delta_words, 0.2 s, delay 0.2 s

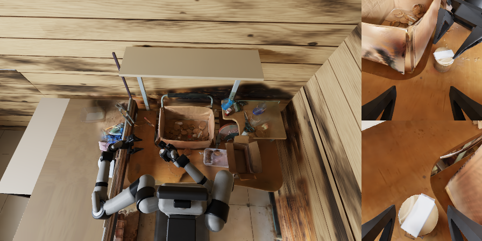R -130 1241 444, -60 69 40, 55 0 83, 59. L -271 1173 466, 84 50 21, 24 0 -97, 62. Camera 1373, -1 88 48, 100 1 0

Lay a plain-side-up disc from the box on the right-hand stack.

R right 70 up 57 near 2 tipaway 1 ccw 7 tipleft 2 open 1 L right 89 up 31 away 32 tipnear 1 tipleft 5 open 1
